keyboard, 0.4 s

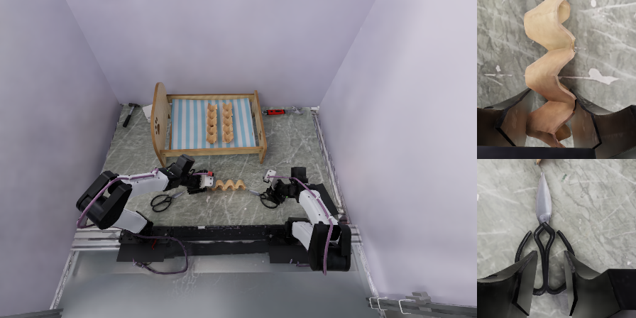R 199 942 372, -64 71 29, 42 0 91, 32. L -102 951 411, 68 72 15, 2 18 -98, 43. Camera 974, 5 86 51, 100 -6 0

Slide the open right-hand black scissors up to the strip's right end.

R> r1 x1 L> x3
